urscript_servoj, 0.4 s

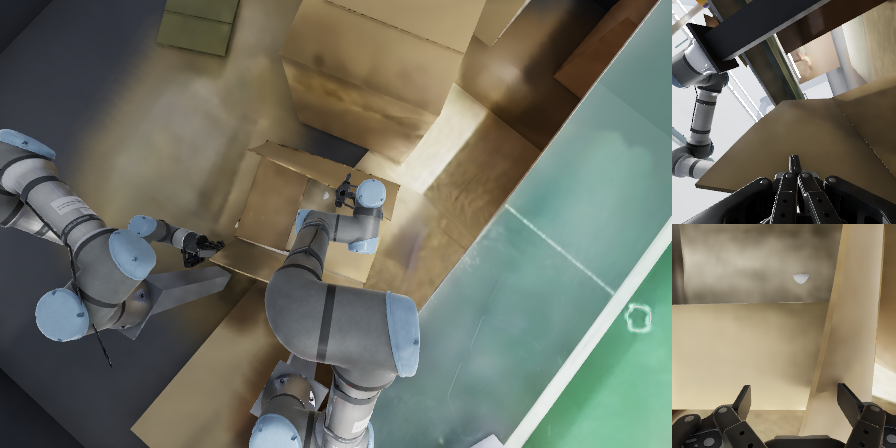R joints -69 -140 -104 -25 89 -79, 603 -186 -170, 1 -2 -100, 98 18 0, 87. L joints -10 -186 -121 -67 67 -61, 221 154 -212, 23 -95 23, 43 -11 -90, 0. Camera 430 -175 952, 7 4 -100, 50 -86 0
servoj([-1.1971, -2.4485, -1.8237, -0.4427, 1.5491, -1.3848]) # right
rq_move(1) # right
servoj([-0.1809, -3.2503, -2.1152, -1.1699, 1.1633, -1.0691]) # left
rq_move(255) # left

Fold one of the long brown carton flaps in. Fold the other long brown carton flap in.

servoj([-1.1914, -2.4990, -1.8665, -0.3508, 1.5485, -1.3790]) # right
rq_move(0) # right
servoj([-0.1718, -3.2102, -2.1712, -1.1063, 1.1233, -1.2002]) # left
rq_move(254) # left
